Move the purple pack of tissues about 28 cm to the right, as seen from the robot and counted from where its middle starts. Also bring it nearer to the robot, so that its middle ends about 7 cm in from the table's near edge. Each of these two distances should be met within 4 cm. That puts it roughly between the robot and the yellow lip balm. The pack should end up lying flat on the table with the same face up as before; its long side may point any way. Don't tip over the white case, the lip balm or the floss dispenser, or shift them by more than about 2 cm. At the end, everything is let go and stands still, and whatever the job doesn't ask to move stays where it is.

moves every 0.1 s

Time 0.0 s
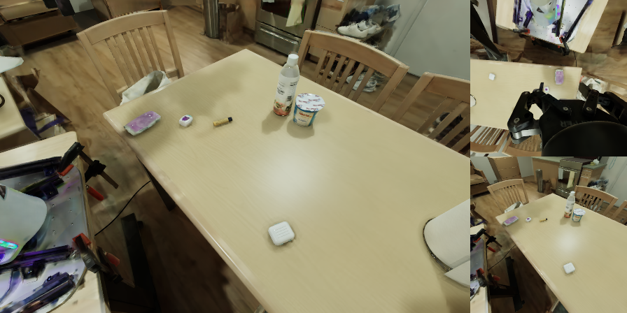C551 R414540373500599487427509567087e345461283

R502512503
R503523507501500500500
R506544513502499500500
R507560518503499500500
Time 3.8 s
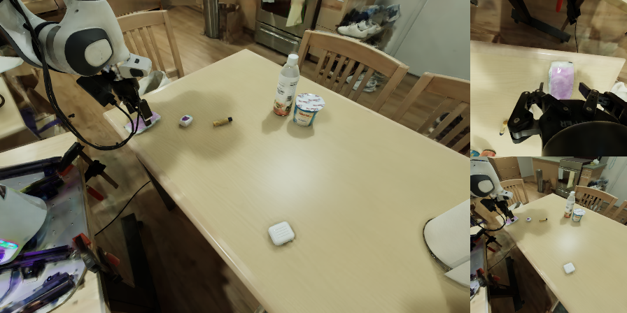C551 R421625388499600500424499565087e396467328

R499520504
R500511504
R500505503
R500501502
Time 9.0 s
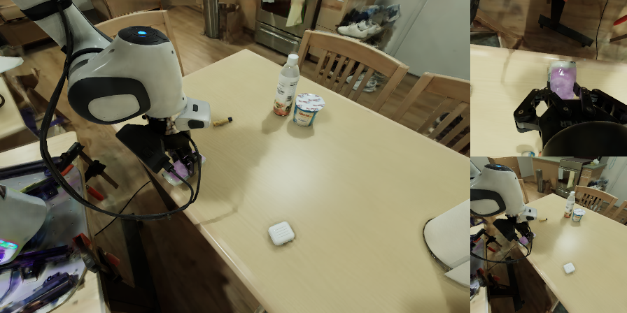C551 R466621336499600500424500564057e404464309

hold
R499498499
R499498499
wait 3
R499503500
R499507500
R499513500
R499519499
R498522499
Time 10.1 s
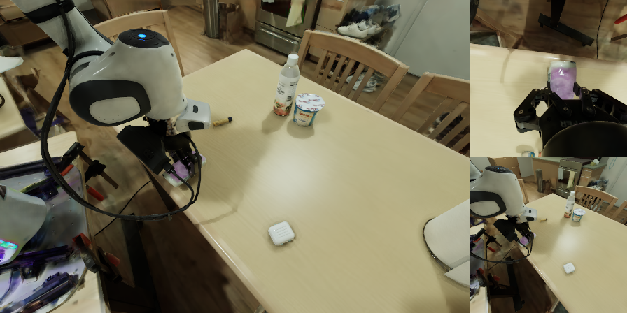C551 R466622336500600500424500565057e405465309

R499523499
R500519498
R501515498
R502511499
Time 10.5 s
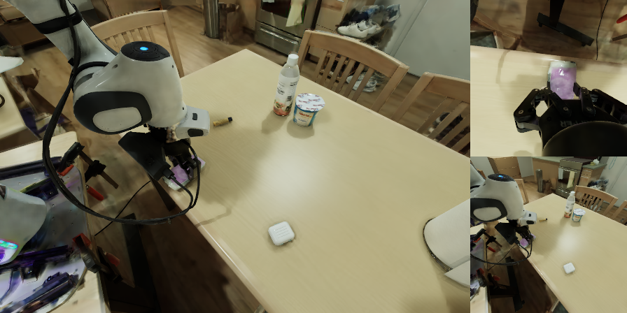C551 R465627336499600501424499565057e409467310

R503508499
R503506499
R503505499
R503505499
R503505499
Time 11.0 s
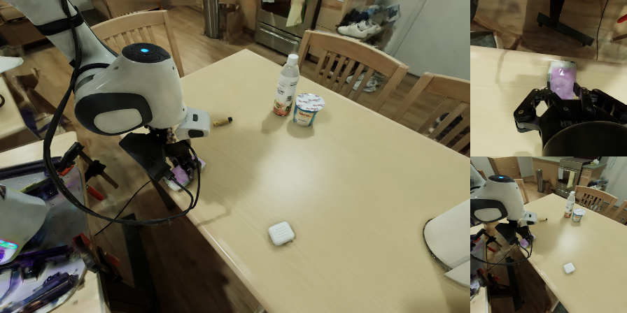C551 R466627336499600501424499565057e409467311

R503505499
R502504501
R501503502
R500501502
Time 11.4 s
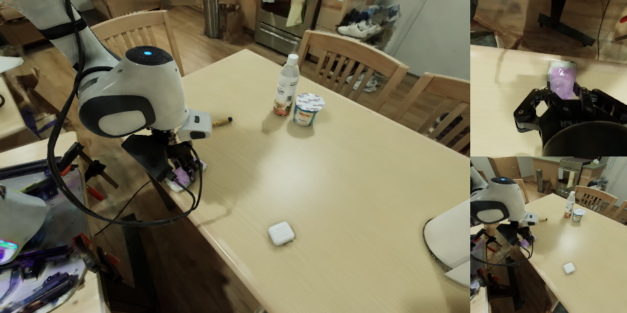C551 R466629336499600500424500565057e411468311

hold
hold
hold
hold
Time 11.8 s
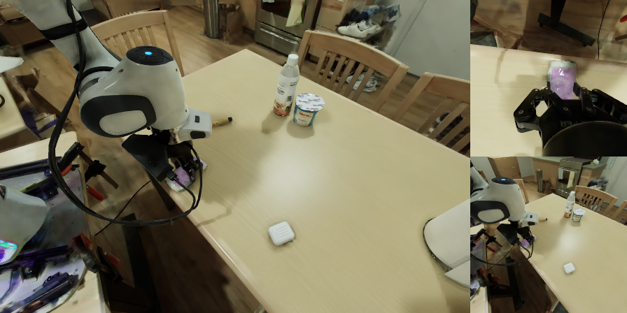C551 R466629336499600500424500565057e411468311

R499499499500500500530
R499499500500500500530
R499498500500500500530
R499498500500500500521
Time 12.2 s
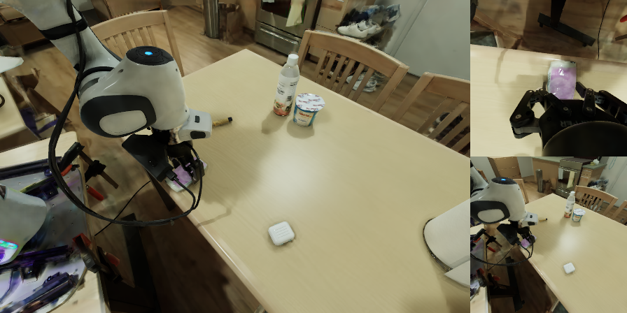C551 R466629336499600500424500565080e411468311

R499493500500500500512
R499489500
R499475500
R498463499
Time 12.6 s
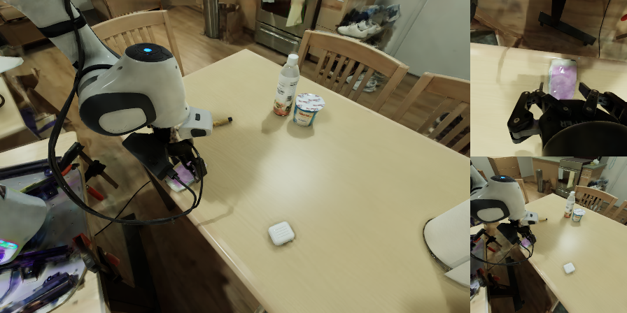C551 R467627336501600500424500565087e409467311

R495452498
R493445498
R490449497
R488456495
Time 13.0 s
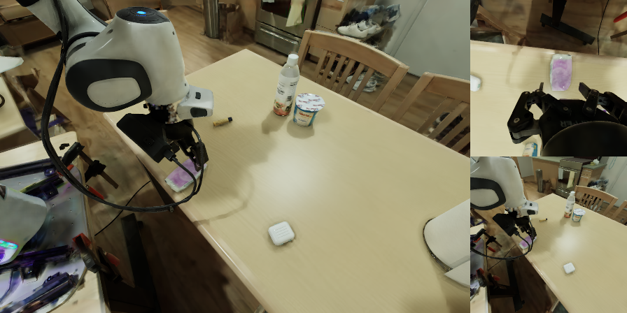C551 R469615337502600499424502565087e399462308

R487469494
R487479494501499503500
R487488495501499503500
R488494495501499503500
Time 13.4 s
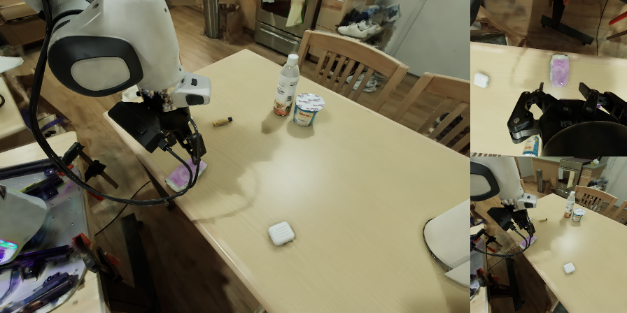C551 R469607337502600499424502565087e392460306

R489497496501499503500
R489498496501499503500
R490497497501499503500
R490497497501499503500
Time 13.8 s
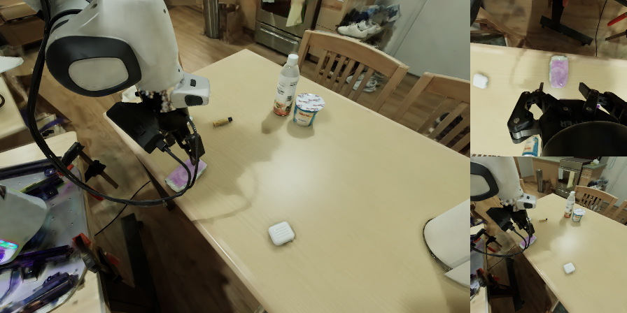C551 R468608337501600500424501565087e391459306

R492497497
R494497498
R497498499
hold
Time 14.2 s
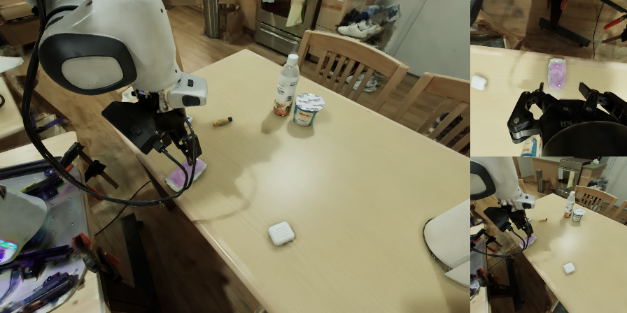C551 R466607336499600500424499565087e390459305

hold
hold
hold
hold
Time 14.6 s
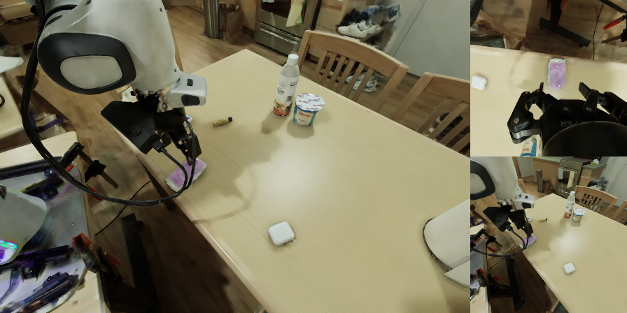C551 R466607336499600500424499565087e389459305

hold
hold
hold
hold
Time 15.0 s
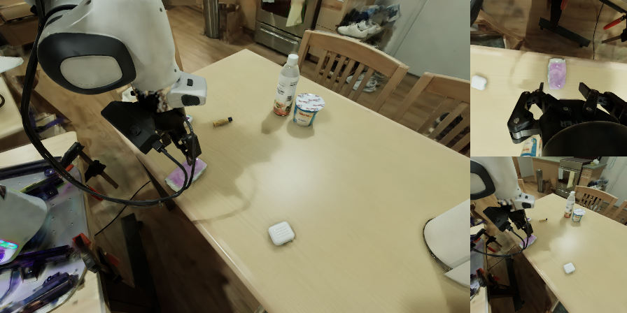C551 R466607336499600500424499565087e389459305

hold
hold
hold
hold
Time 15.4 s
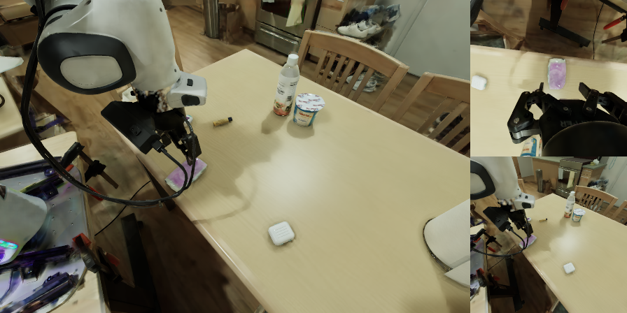C551 R466607336499600500424499565087e389459305

done
